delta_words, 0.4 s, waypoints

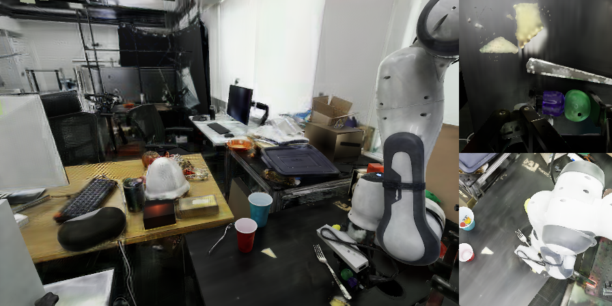R 360 588 478, 0 100 0, -33 0 94, 59. Camera 605, 0 36 93, 100 0 0

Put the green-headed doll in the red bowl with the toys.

R right 17 up 92 away 8 tipaway 0 close 40
